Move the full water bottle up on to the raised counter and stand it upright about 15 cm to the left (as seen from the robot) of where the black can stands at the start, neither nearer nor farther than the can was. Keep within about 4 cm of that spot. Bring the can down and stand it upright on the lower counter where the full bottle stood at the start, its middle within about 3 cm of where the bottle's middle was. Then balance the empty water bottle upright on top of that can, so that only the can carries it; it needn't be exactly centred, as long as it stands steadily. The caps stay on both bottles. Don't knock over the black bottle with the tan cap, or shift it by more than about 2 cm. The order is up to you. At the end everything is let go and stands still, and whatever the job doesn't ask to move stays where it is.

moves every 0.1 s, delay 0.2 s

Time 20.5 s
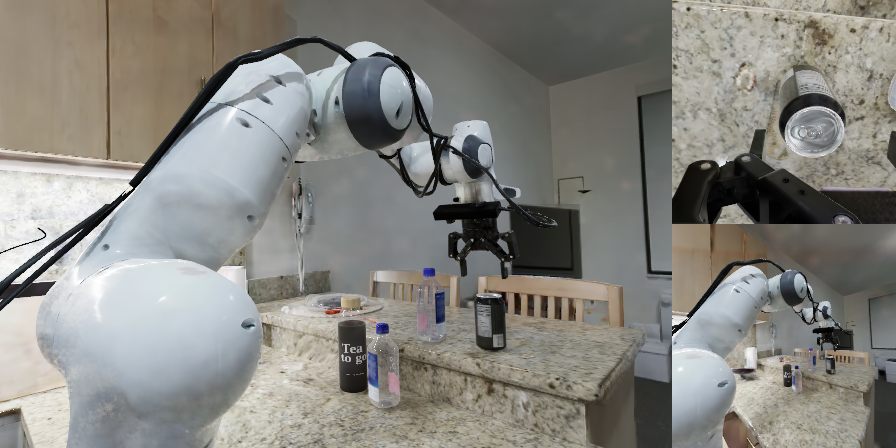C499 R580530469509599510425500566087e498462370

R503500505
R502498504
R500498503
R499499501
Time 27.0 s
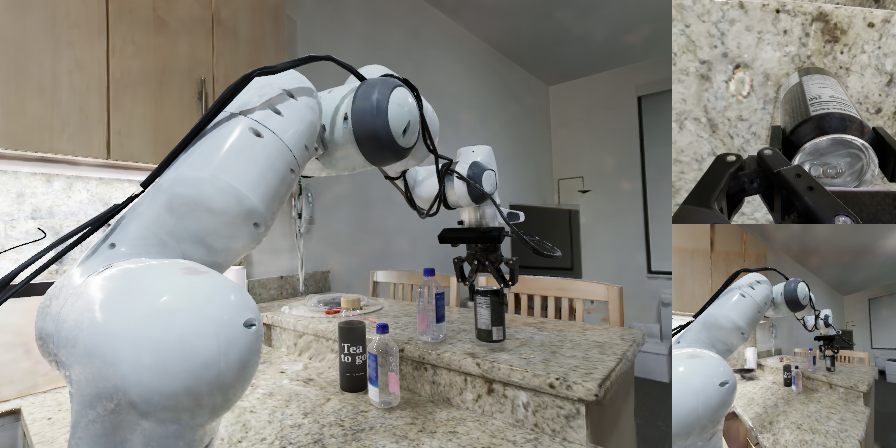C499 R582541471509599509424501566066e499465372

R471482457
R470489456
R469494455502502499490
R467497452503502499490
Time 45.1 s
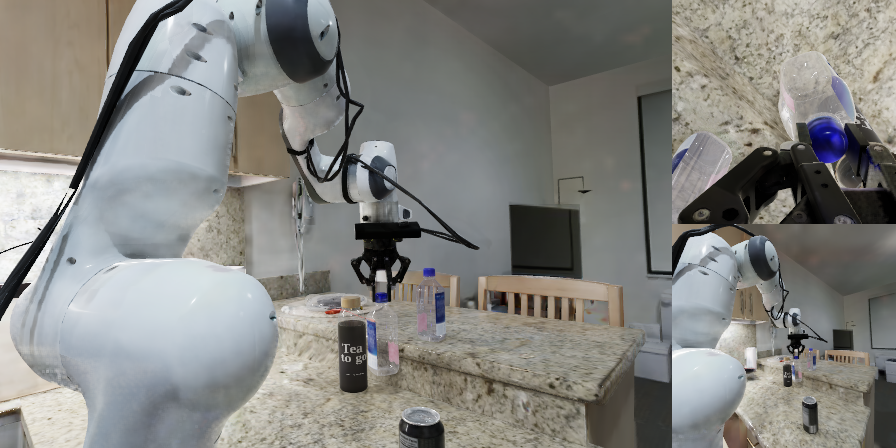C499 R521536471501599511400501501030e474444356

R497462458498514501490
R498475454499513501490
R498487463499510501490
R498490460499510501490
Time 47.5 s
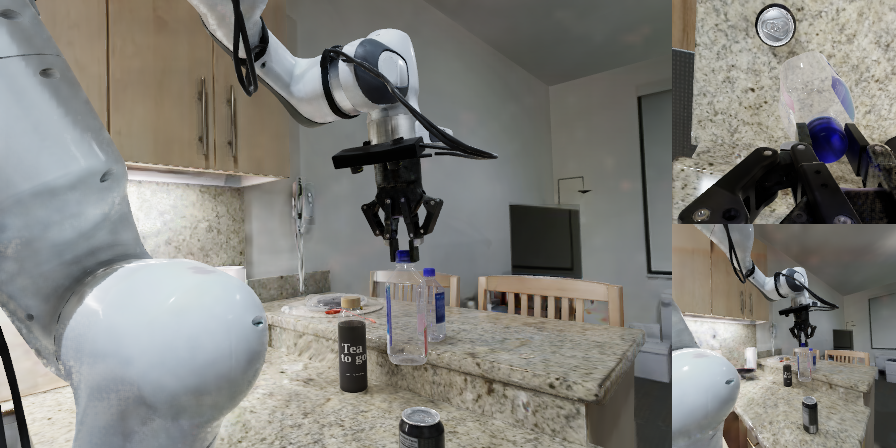C499 R526512405506600508418500557030e445438308

R502512478501505499490
R503513483501504499490
R503512486501504499490
R504509489501503499490
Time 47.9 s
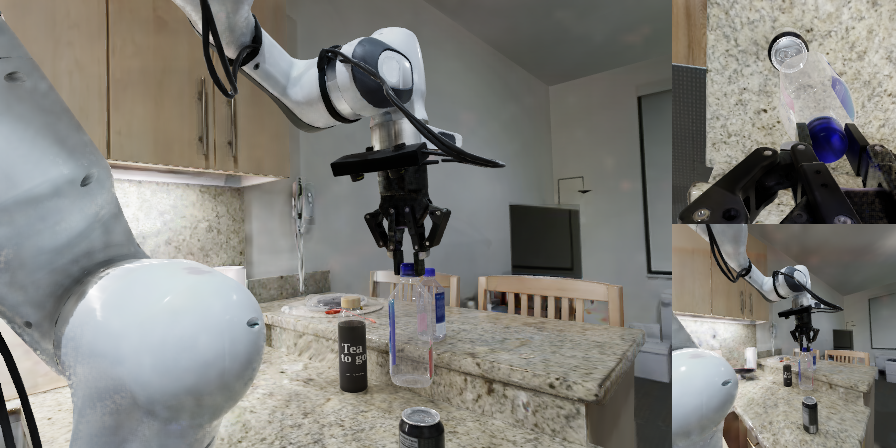C499 R526517396505600507421500561030e441440303

R504506491501503498490
R505504492501503498490
R505503493500503498490
R505502493
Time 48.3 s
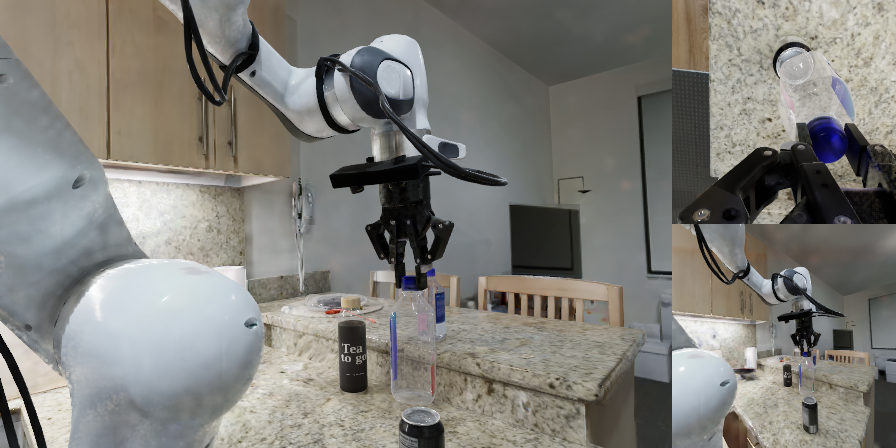C499 R525521392505600507422500563030e439441301

R505502493
R505500495
R505498497
R505496499
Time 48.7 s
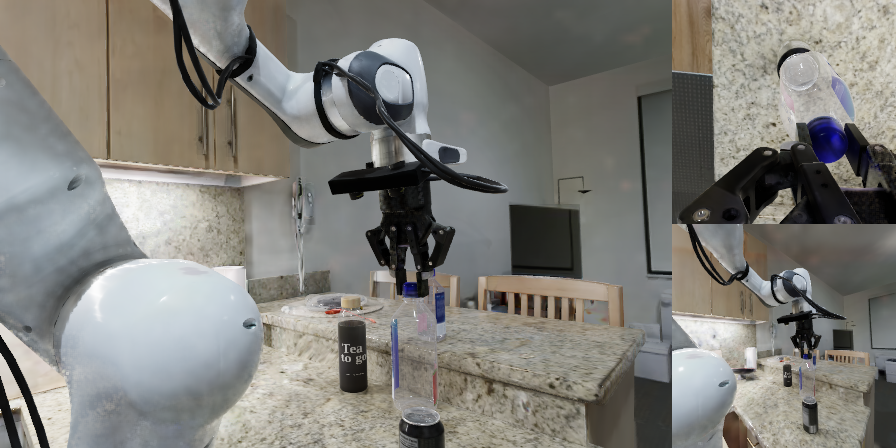C499 R525523390506600506423500564030e438442301

R505496500
R505496500
R503497500
R502498500
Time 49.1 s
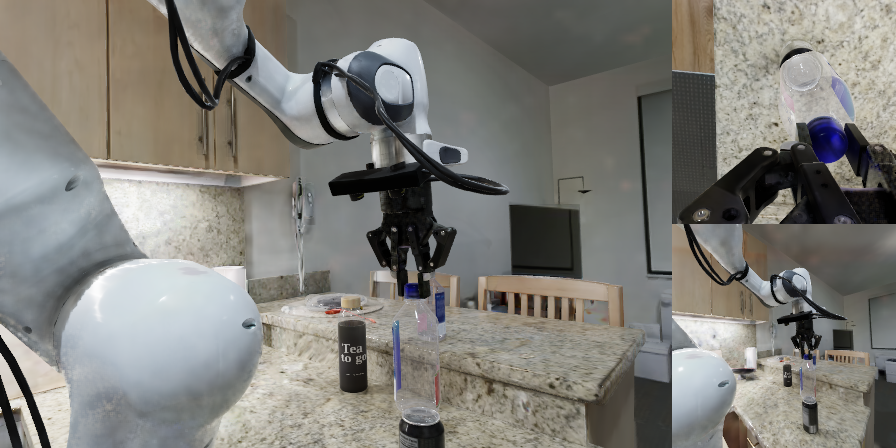C499 R526523390507600507423501564030e437442300

R501498501
R501499501
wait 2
R501502501
R501506501
R501507501
R500509500
R500511500
R500512500
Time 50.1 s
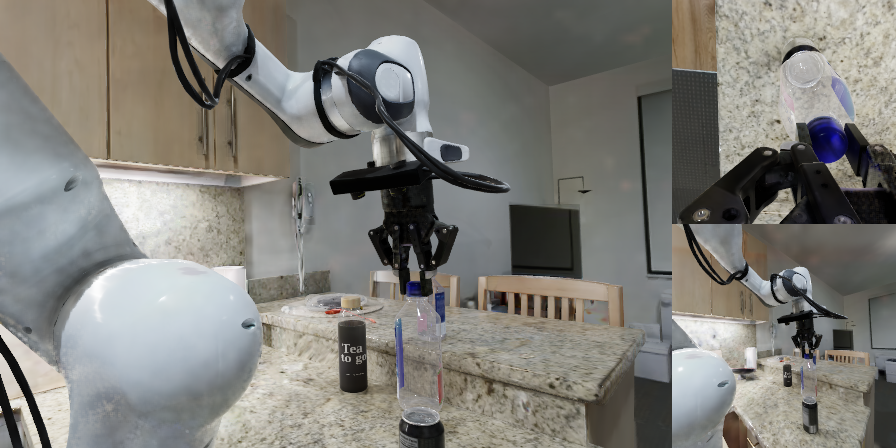C499 R527523390507599507424501565030e437442300

R500512500
R500511500
R501510500
R501509500
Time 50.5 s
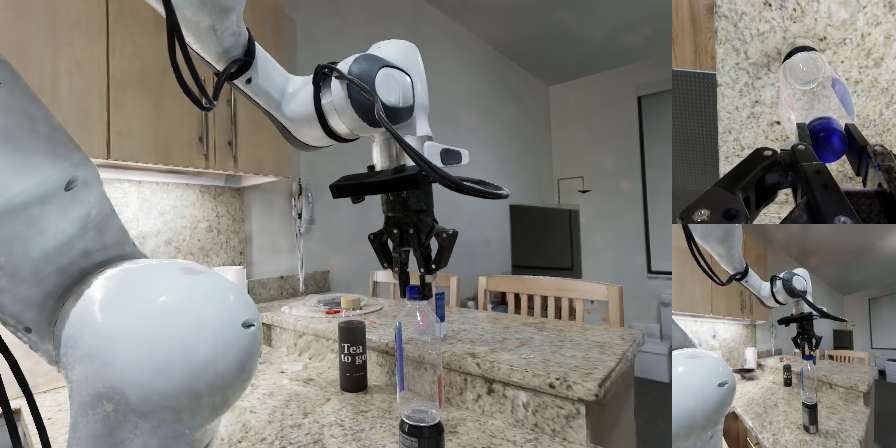C499 R526524390507599507424501565030e437442300

R501508500
R500507500
R500507501
R500506501
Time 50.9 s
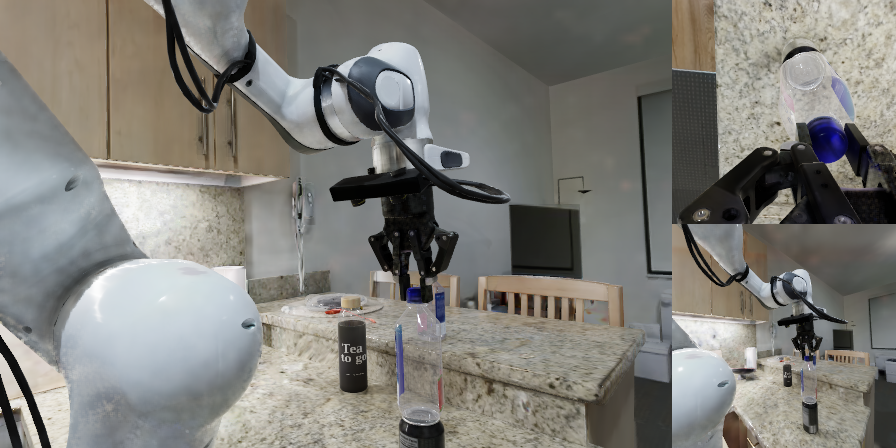C499 R527525390507599507424501565030e437442300

R500506501
R500504500
R500503500
R500503500
R500503500
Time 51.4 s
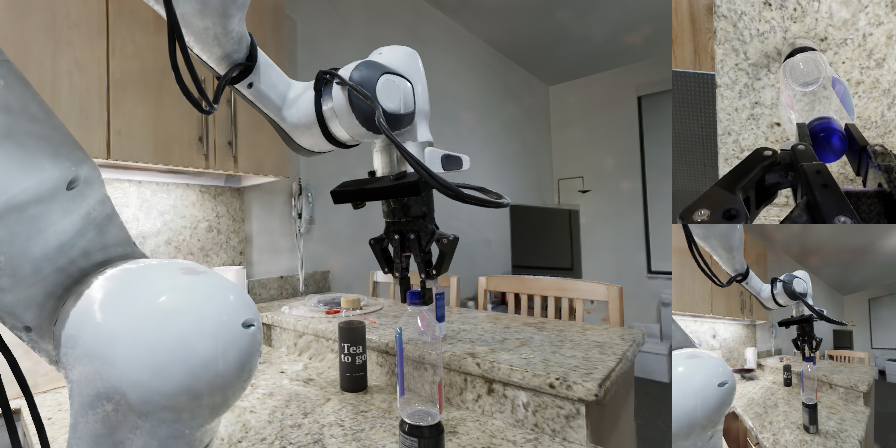C499 R527526390507599507424501565030e438442301

R500503500
R500503500
R499502500
R499502500
R499502499
R499502499
R499502500
R499502500500500501529
R499502499500500501529
R499502500500500501529
R500500500500500500521
R501494502501500499512
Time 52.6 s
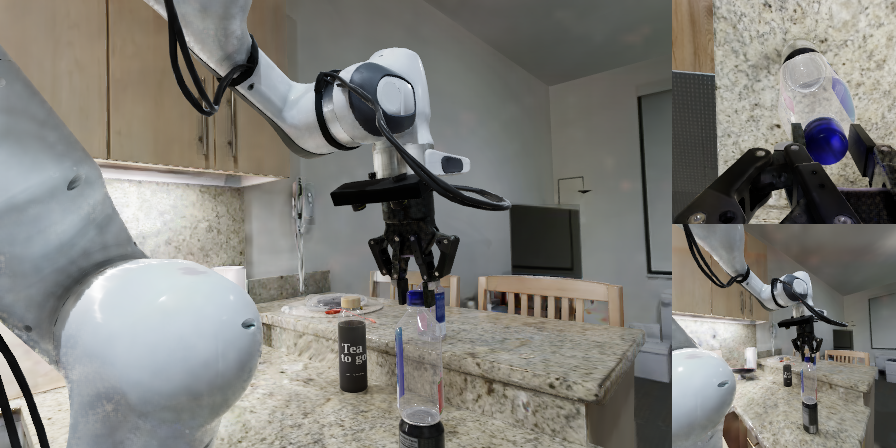C499 R526527389507600507424501565042e438441301

R501492501
R500492501
R500492500
R499494500
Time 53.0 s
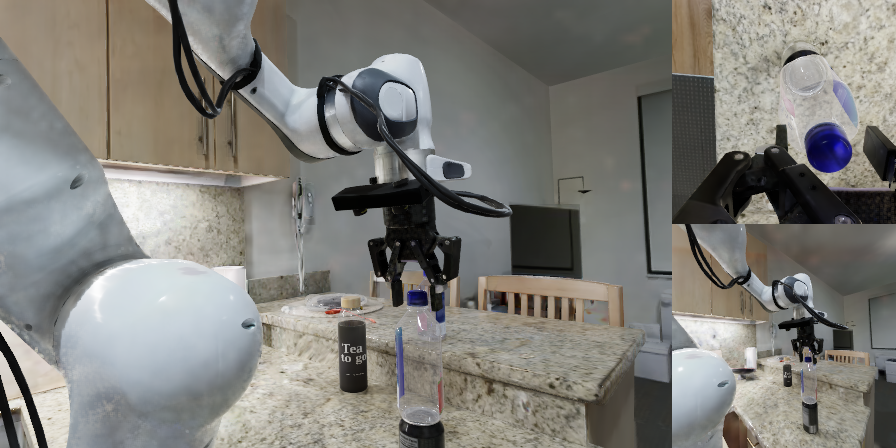C499 R527528390506600506424501565059e439441302

R498496499
R498498499
R498500499
R498501499
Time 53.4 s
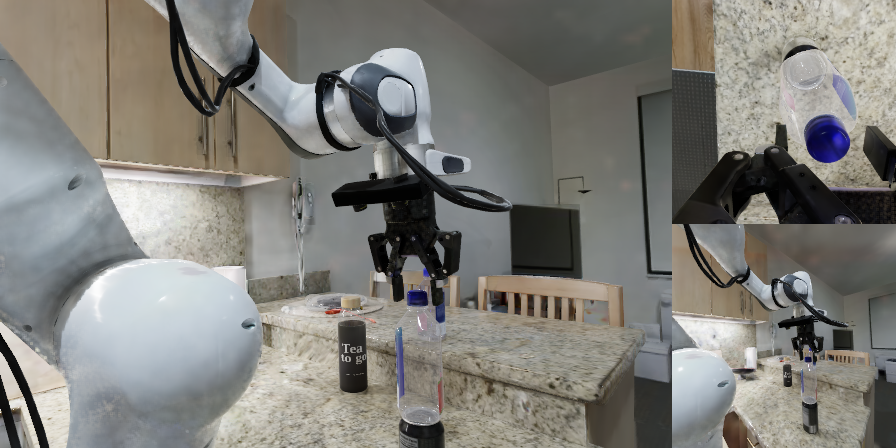C499 R527526390508599508424501565059e438441301

R497493498500500501528
R497484497500500501528
R496465496500500501525
R496450496500500501515
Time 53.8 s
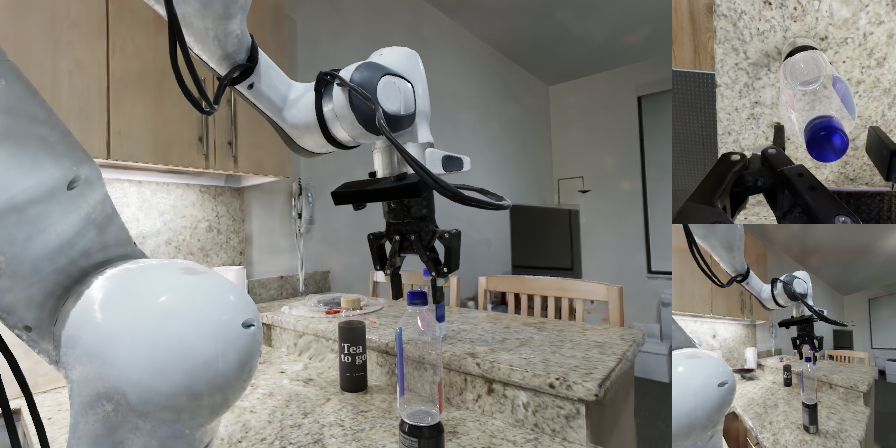C499 R527526390507599507424501565067e437442301

R496441496500500500505
R496438497
R497457499
R498476501
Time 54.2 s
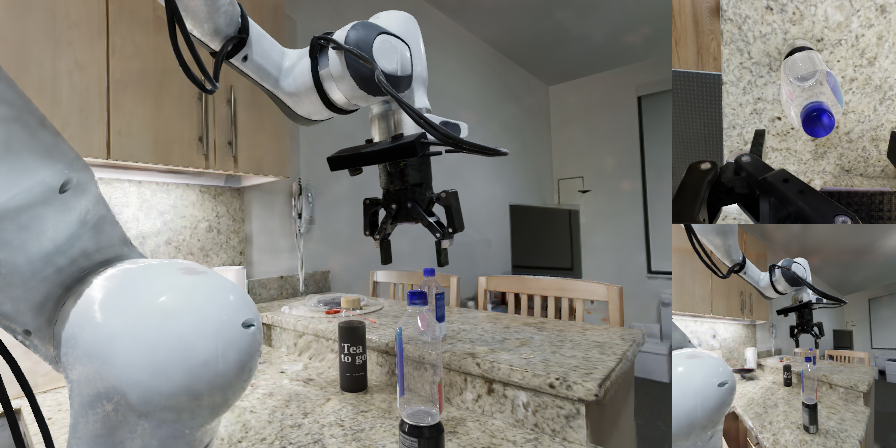C499 R526513388507599507424501565087e435443298

R499493503
R500500504
R500502504
R501501504
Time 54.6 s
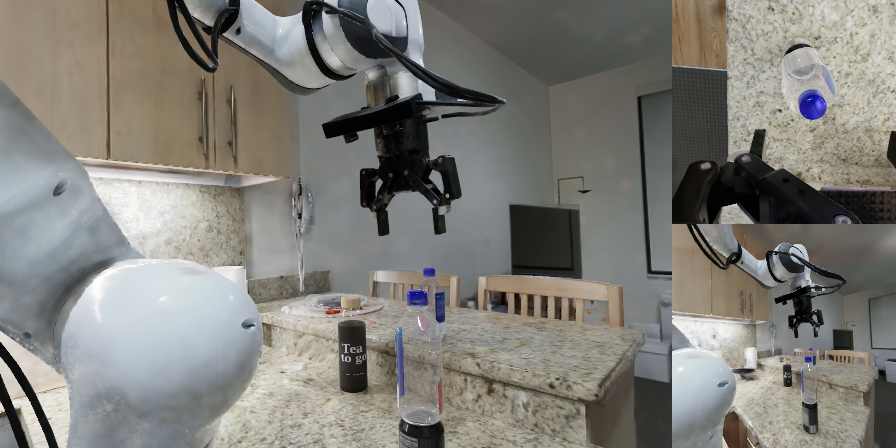C499 R525504387508599508424501565087e434444297

R501500503
R501500502
hold
hold
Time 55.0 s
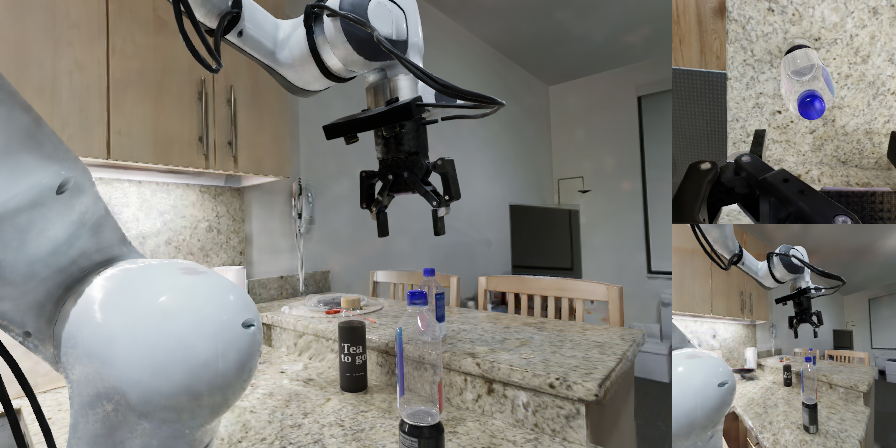C499 R525504388507599507424501565087e435443298

hold
hold
hold
hold
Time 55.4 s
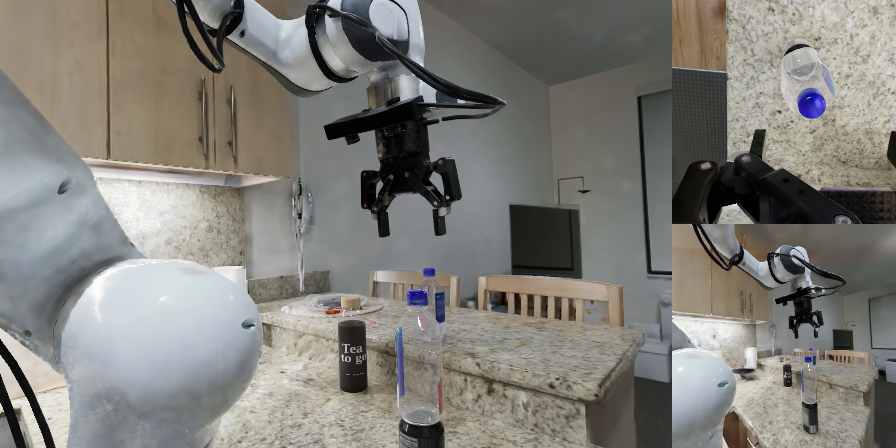C499 R525504388507600507424501565087e435443298

hold
hold
hold
hold
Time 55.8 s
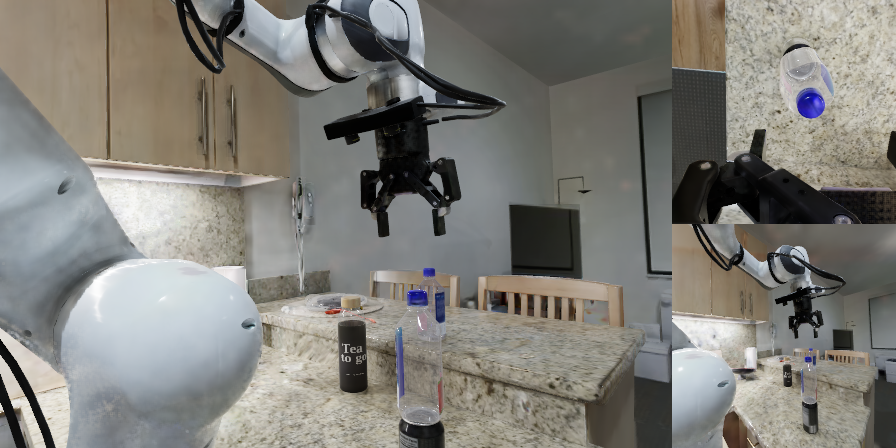C499 R525504388507600507424501565087e435443298

hold
hold
hold
hold
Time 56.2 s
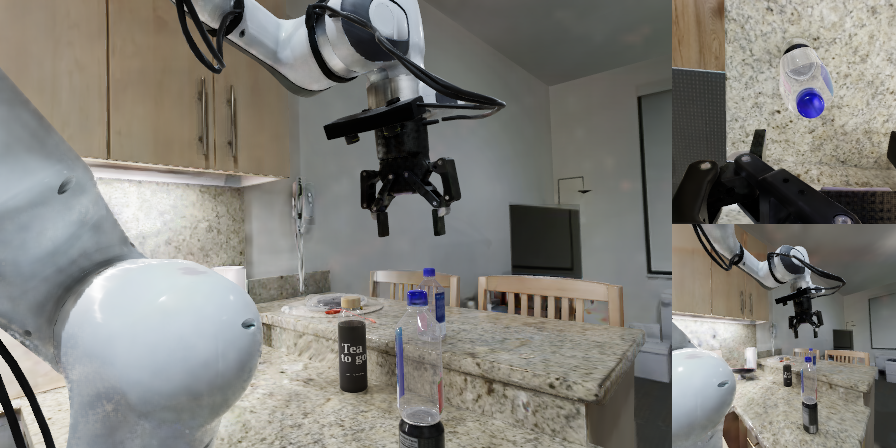C499 R525504388507600507424501565087e435443298

hold
hold
hold
hold
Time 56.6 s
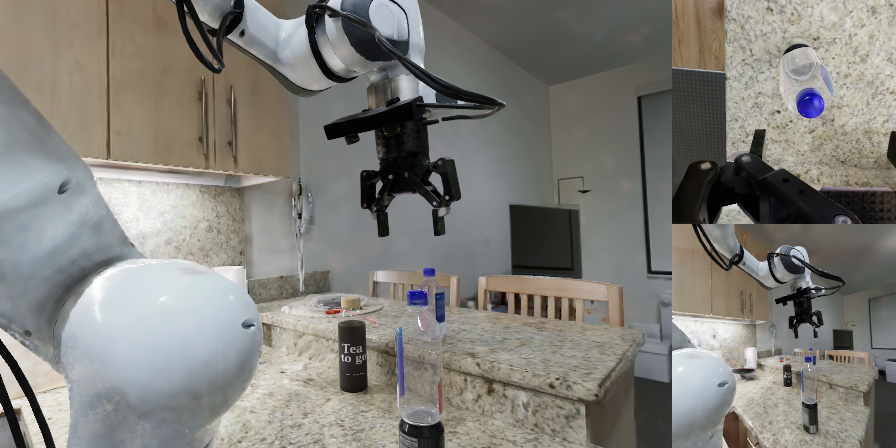C499 R525504388507600507424501565087e435443298

done
